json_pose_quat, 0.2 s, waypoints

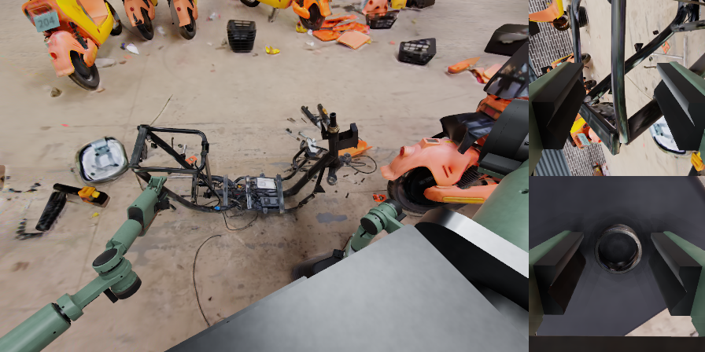R 272 -431 241, 0 -1 -100, 63 -78 1, 42. L 714 45 501, 82 -41 -40, -29 31 -91, 45. Base. Head -27 50. Camera 99 -29 1164, 58 -29 -76, -45 -89 0
{"right": {"position": [0.272, -0.431, 0.241], "rotation": [0.004, 0.943, 0.333, 0.000], "gripper": 0.042}, "left": {"position": [0.714, 0.045, 0.501], "rotation": [0.323, -0.385, 0.743, -0.443], "gripper": 0.045}, "base": [0.000, 0.000, 0.000], "head": [-0.470, 0.873]}

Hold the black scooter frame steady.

{"right": {"position": [0.275, -0.429, 0.257], "rotation": [0.004, 0.942, 0.334, 0.001]}, "left": {"position": [0.714, 0.044, 0.502], "gripper": 0.044}, "base": [0.000, 0.000, -0.001]}
